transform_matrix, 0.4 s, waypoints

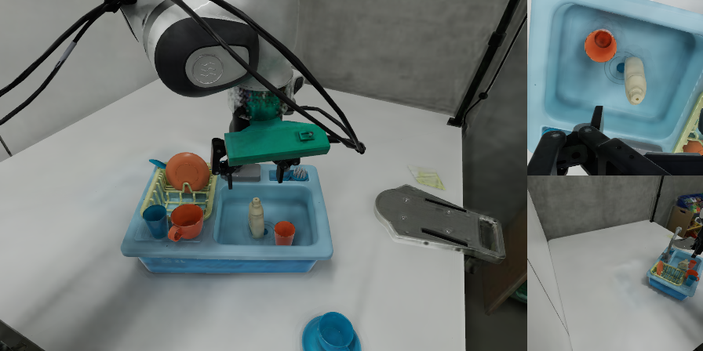R 600 -169 187, 9 7 -99, -60 80 0, 88. Camera 211 -355 566, 70 31 -64, 42 -91 2
matrix: -0.793 -0.602 0.090 0.600 -0.599 0.798 0.065 -0.169 -0.111 -0.002 -0.994 0.187; gripper: 0.088

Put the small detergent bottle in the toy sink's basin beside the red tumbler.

done
